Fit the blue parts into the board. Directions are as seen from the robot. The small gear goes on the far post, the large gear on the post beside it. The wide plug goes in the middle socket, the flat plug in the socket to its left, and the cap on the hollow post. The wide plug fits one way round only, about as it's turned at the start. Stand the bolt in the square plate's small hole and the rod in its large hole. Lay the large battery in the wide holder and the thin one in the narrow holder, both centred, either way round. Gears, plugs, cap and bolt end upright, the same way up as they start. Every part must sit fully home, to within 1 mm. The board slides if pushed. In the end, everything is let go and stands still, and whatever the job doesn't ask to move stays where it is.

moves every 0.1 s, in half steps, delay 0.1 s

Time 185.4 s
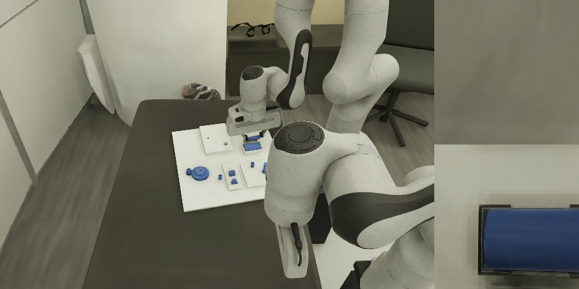C545 R533722483509600499402509481049e576572494 L531656337506600498498502600078e642566340

R485508500
R485508500
R485506500
R485506500
R487506500
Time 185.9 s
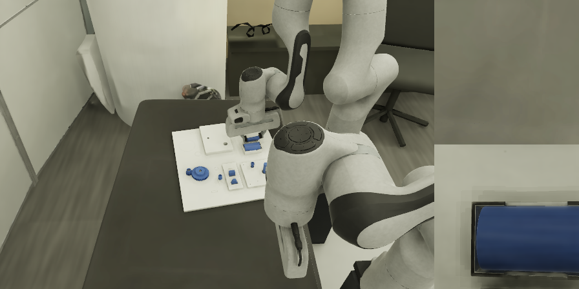C545 R532723483509600499402509481049e575573495 L531656337506600498498502600078e642566340

R487504500
R489504499
R489504499
R489502499
R491502498
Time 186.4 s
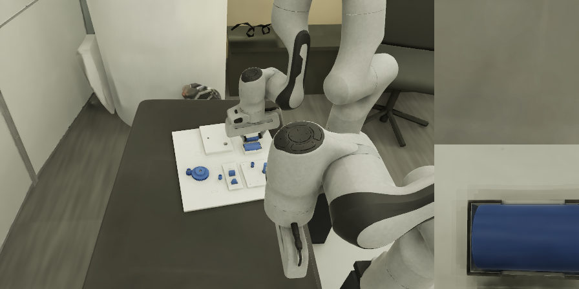C545 R532723483509600500402509481049e574573495 L531656337506600498498502600078e642566340

R491502498
R493502498
R493502498
R489504499
R487504498
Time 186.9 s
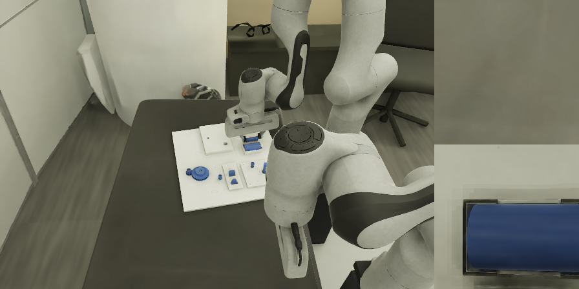C545 R531723483508600501402508481049e574573495 L531656337506600498498502600078e642566340

R484506496
R484508496
R487506498
R486506496
R486504496
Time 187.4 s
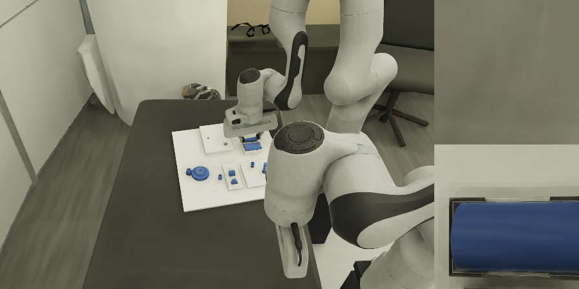C545 R530724483508600501402508481049e573574496 L531656337506600498498502600078e642566340

R486504496
R486504496
R486506496
R486506496
R486506496
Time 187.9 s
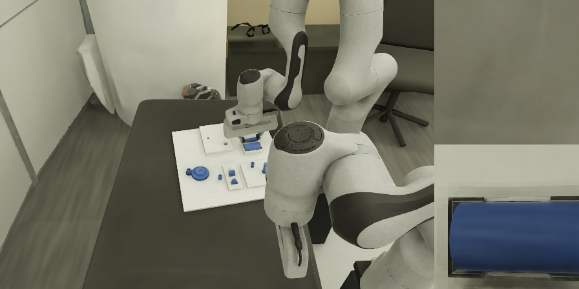C545 R530725483508600501402508481049e572574496 L531656337506600498498502600078e642566340

R486506496
R486506496
R486506496
R486506496
R486506496
R486506496
R491502497499500502514
R495500497499500502512
R495496497499500502510
R491492497499500502506
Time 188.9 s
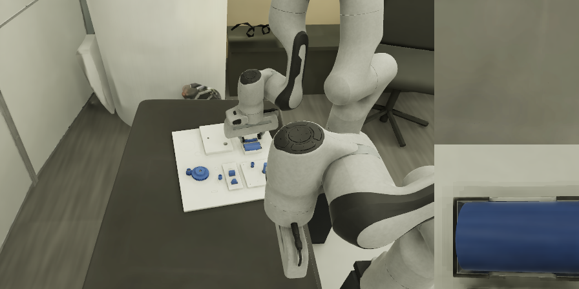C545 R531724483508600502402508481054e572574496 L531656337506600498498502600078e642566340

R491488497499500502506
R491484497499500502506
R491478497499500502505
R494472500
R499454504
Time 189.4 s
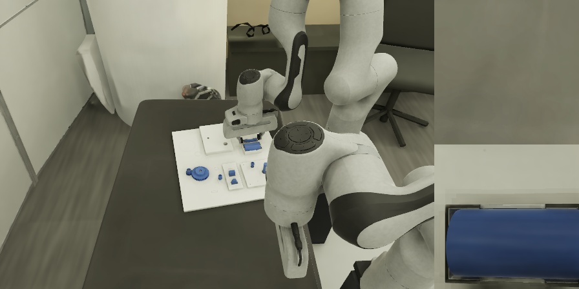C545 R529724481508600501402508481058e573574495 L531656337506600498498502600078e642566340

R503436510
R510408514503498503500
R520386519509498503500
R527364521513496502500e623428151
R533346521517496501500e649452114
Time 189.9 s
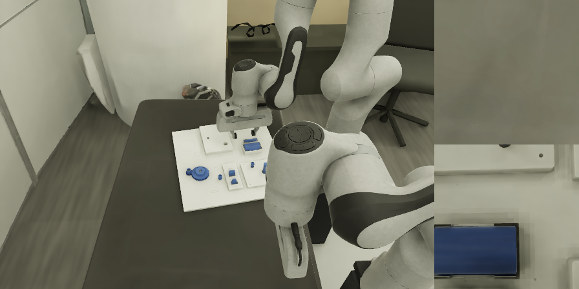C545 R523714479505600492402503483058e580569488 L531656337506600498498502600078e642566340

R525326514520496503500e673480109
R520342505516496506500e663496154
R510360493514494513500e651508205
R492342479513492517500e667528238
R469342472513492517500
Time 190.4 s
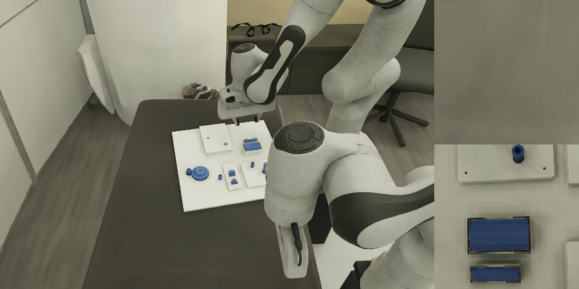C545 R525701481510599494402509484058e590562458 L531656337506600498498502600078e642566340

R452348472512496513500
R448390472508500512500
R453430474503502510500
R464466477500506506500
R473484481499506502500
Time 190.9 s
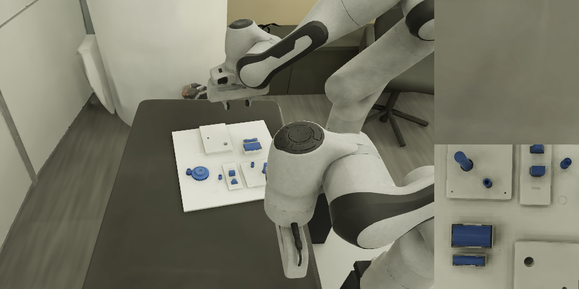C545 R514676473501600500402501479058e609566433 L531656337506600498498502600078e642566340

R483494486
R484502488
R485506492
R486510494
R484510496
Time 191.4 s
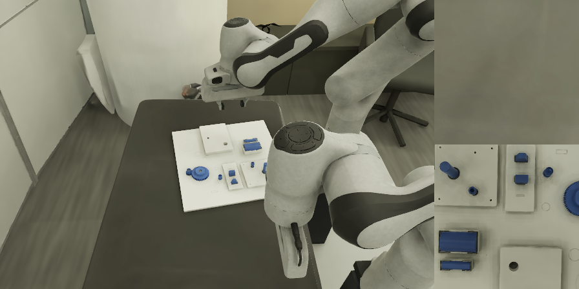C545 R510674470500600500402500479058e608566433 L531656337506600498498502600078e642566340

R485510498498504501500
R485510500
R487510504
R492510507
R495508510502506501500
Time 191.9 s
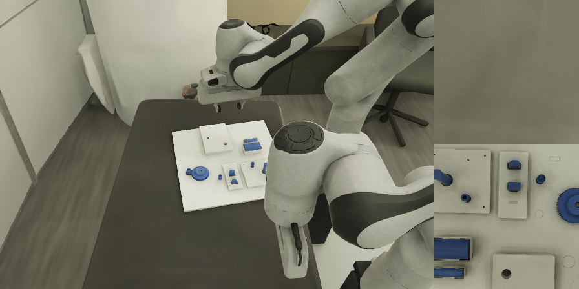C545 R507674467501600498402500479058e606566434 L531656337506600498498502600078e642566340

R497508511503504503500
R498508513503504503500
R500508513505504503500
R501508510
R502508508
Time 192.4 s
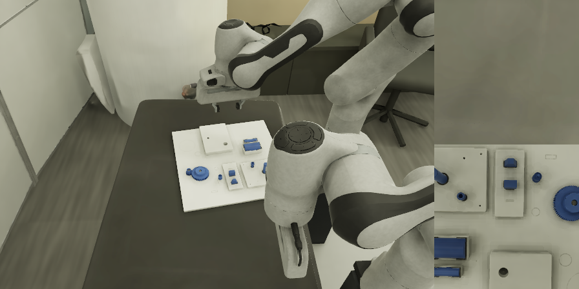C545 R506675467500600499402500480058e605566435 L531656337506600498498502600078e642566340

R504504505
R505504503
R504502501
hold
hold
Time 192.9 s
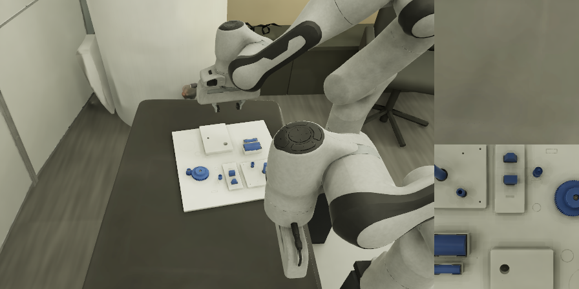C545 R507676468500600500402500481058e604566434 L531656337506600498498502600078e642566340

hold
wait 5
R509504502500500500517
R516512504500500500517
R533528511500500500510
R544542516
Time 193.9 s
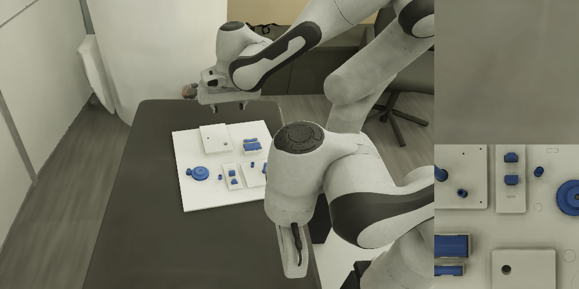C545 R508677469500600500402500482077e604566434 L531656337506600498498502600078e642566340

R554558520
R559568522
R551562518498494501500
R548568515496494499500
R545574512496492499500
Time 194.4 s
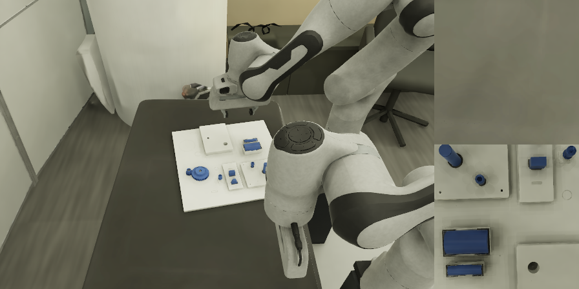C545 R517686473499600502401500484077e604565435 L531656337506600498498502600078e642566340

R544578508494492500500
R540578507493494498500
R533572507491494498500
R523560508491494498500
R516550506491494498500
